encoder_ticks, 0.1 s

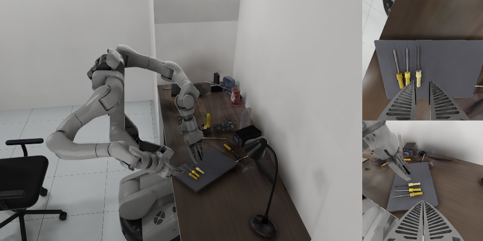R joints -150 -24 66 -141 32 -38 55, 287 -401 141, 66 35 -67, 47 -88 0, 0. L joints 10 -7 83 -76 54 -61 -59, 403 -264 90, 20 -29 -93, 84 54 1, 32. Camera 122 -1543 1239, 12 82 -56, 99 -14 0
342,1778,2798,442,2411,1617,2668,0,2161,1967,2996,1184,2665,1353,1374,32

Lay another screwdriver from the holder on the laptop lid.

342,1778,2798,442,2411,1617,2668,0,2155,1969,2991,1181,2650,1351,1368,33
